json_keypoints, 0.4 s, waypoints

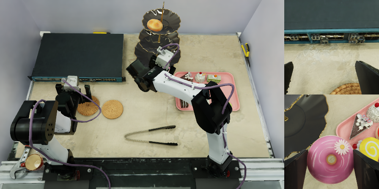R 409 -109 132, 74 -58 -34, -61 -79 2, 63. L 369 299 53, 97 -2 -23, -2 -100 -3, 88. Camera -147 16 954, 47 -2 -88, -2 -100 1
{"right": {"points": [320.7, -39.4, 173.0, 434.8, -76.6, 131.6, 384.0, -142.0, 133.3]}, "left": {"points": [252.8, 301.2, 81.2, 368.2, 245.4, 51.4, 370.8, 353.2, 55.0]}}

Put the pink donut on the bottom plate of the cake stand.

{"right": {"points": [358.2, 58.2, 144.7, 478.5, 36.5, 111.2, 438.3, -34.8, 112.9]}, "left": {"points": [252.8, 301.2, 81.1, 368.2, 245.4, 51.5, 370.8, 353.2, 55.1]}}
